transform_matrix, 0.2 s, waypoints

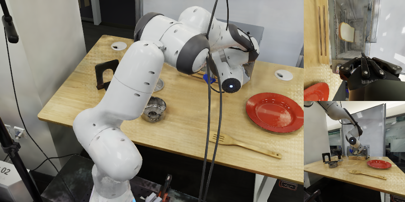R 782 -188 217, 96 19 -22, 21 4 98, 0. Camera -472 -346 1034, 67 29 -68, 40 -92 0
matrix: -0.198 0.212 0.957 0.782 0.980 0.044 0.193 -0.188 -0.001 0.976 -0.217 0.217; gripper: 0.000

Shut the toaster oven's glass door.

matrix: -0.201 0.213 0.956 0.786 0.980 0.047 0.195 -0.187 -0.003 0.976 -0.218 0.217
